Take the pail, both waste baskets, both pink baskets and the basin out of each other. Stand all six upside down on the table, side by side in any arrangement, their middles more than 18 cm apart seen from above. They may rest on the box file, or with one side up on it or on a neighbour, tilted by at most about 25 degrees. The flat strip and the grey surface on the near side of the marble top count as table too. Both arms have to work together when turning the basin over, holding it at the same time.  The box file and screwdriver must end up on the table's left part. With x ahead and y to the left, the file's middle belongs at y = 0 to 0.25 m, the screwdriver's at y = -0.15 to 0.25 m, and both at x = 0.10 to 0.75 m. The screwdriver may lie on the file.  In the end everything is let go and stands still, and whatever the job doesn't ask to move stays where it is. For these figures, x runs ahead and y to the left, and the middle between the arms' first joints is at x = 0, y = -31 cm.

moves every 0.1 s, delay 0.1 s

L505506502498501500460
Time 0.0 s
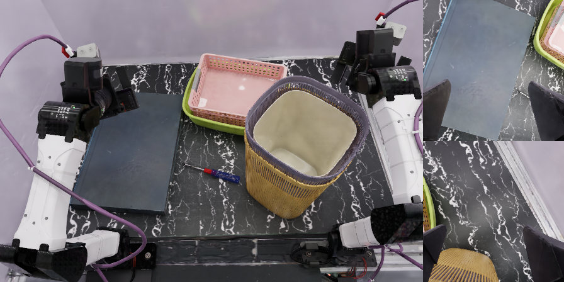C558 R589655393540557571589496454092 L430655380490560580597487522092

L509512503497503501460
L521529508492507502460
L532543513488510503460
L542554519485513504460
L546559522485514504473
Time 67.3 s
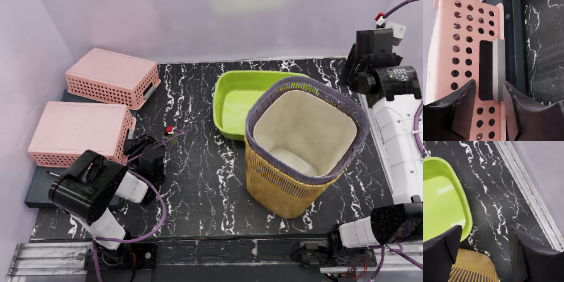C558 R589655393540558571589496454056 L428717387464526589550586495034

R497497500500495500500 L524472500494506491500
R492492500501488500500 L517462505492507488500
R488487499501481501500 L518463508488509485500
R483480498502473501500 L526477516482512474500
R479472498504467502500 L534491522478514464500
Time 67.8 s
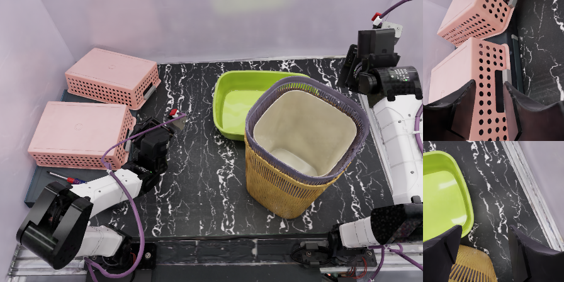C558 R587656393533559573592496462056 L439697391479529594565576491034

R474466497506463502500 L542507528475515453500
R471466496506460501500 L549518529474515445500
R468471494505458501500 L555527529472515439500
R466476492504457501500 L560527529472514436500
R465481491503456501500 L564521528471512433500
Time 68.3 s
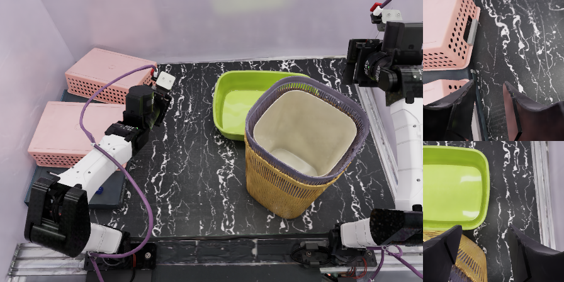C558 R581646393502556583600499498056 L449692406514547587592527471034

R463486492502456501500 L566515527471511432500
R462492492501456502500 L566515523468509433500
R462495490501456502500 L565514521465508434500
R462496487501456502500 L564515518462507437500
R462495485502456503500 L561515516460506439500
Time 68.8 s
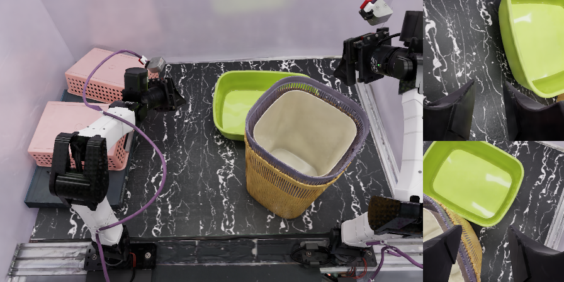C558 R572641392464554576591500542056 L468702418557548567579446470034

R465498484501459502500 L551518512464505448500
R468503484500463502500 L541519509469505456500
R476508485498473501500 L527515505481504470500
R483511486497482501500 L517509503491503481500
R487507487497489501500 L511499502498503489500
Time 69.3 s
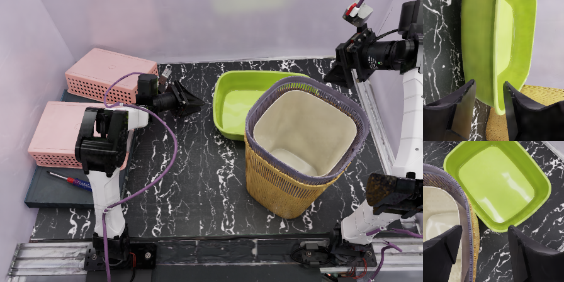C558 R564642390440555558569499573056 L483714422580534549539408500034

R489502489499492502500 L508497501500503494500
R490500491499494503500 L506502499499503496500
R490499492499494504500 L505505499498502497500
R489499492499494504500 L505506499498502498500
R489499492498495504500 L505507499498502498500
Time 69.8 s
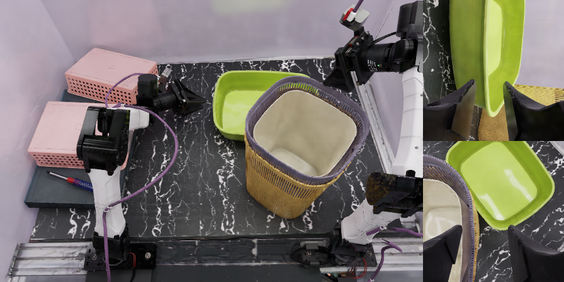C558 R564644389438556555566498575056 L484712423582529549533406499034

R491499494498495503500 L504507499
R493499495499497503500 L503505499
R496499498 L502501500
L501498501
L500497501
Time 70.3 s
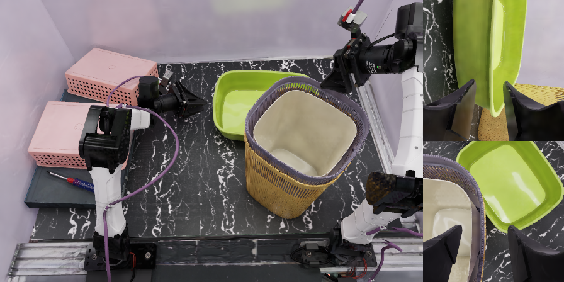C558 R562643387434555552562502578056 L485714422583529547532405501034

hold
hold
hold
hold
hold
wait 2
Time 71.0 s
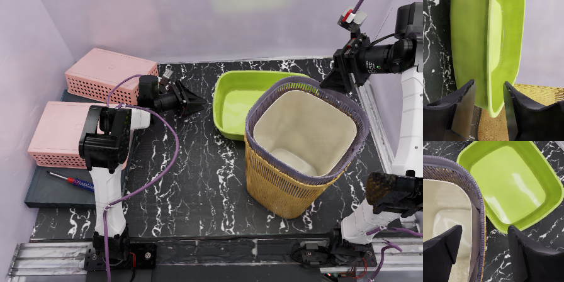C558 R561643387434554552562501578056 L485713423584528547532405500034

hold
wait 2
R499502499499500498500
R497505500498500497500
R494513501496500495500
R492520503494501493500
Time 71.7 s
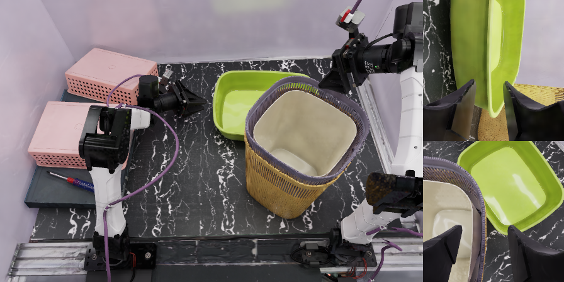C558 R560644387433555551561501579056 L485713423584528547532405500034

R494526505494502493500
R497526507496503493500
R502522507499504495500
R504514506501504496500
R504506505503503497500
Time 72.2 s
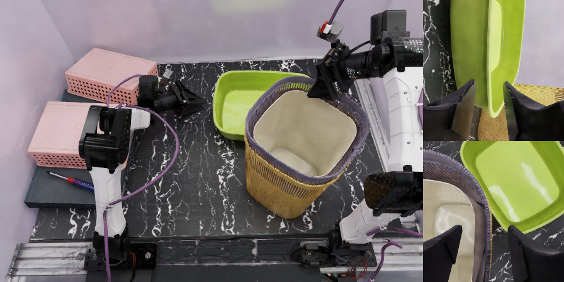C558 R556654388435562544560505580056 L485713423584528547532405500034

R503501504504503497500
R503500503503502498500
R503499502502503498500
R504498502502502498500
R504498501501502498500
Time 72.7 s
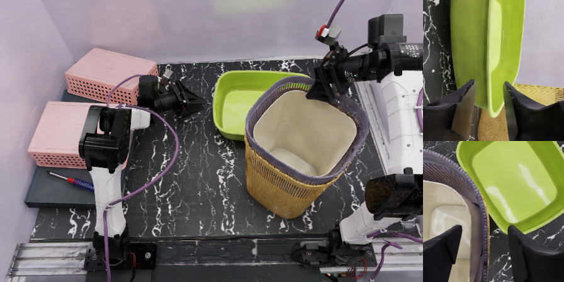C558 R556655389436561546560503580056 L485713423584528547532405500034

R504499500501502498500
R503499500501502498500
R503499500
hold
hold
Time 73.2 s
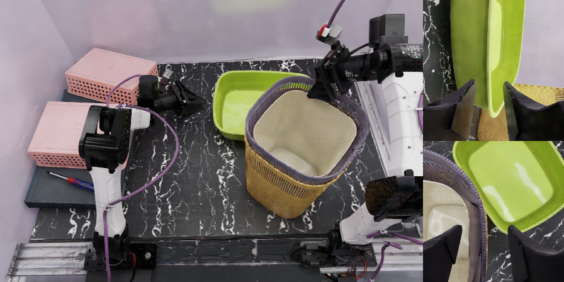C558 R557655389438561548561501579056 L485713423584528547532405500034

hold
hold
hold
hold
R500501501499500500460
R500500501499500500460
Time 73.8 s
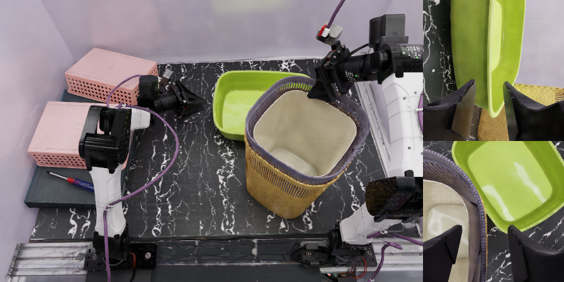C558 R557655389438562548562500579050 L485714423583528547532405500034

R500500501499500500460
R500500501500500500483
R500500501500500500490
R501500502500500499494
R501500502500500499494
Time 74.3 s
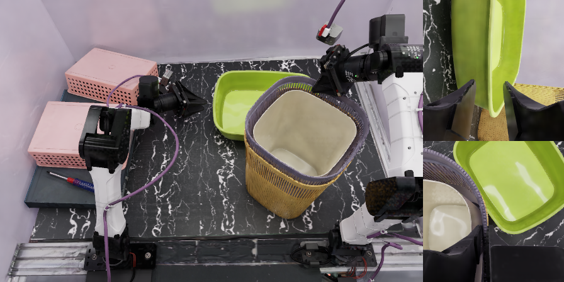C558 R557655389438562548562502578007 L485714422583528547532405501034

R501500502500500499494
hold
hold
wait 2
R498500501
R496499500
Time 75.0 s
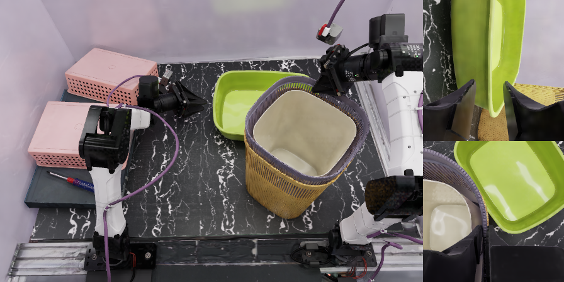C558 R557655389438562547562502578007 L485714422583528547532405501034

R488497497501502499494
R481496495501503499494
R471496491502505499494
R467497488502506500494
R465498486501509500494
R465500487500510501494
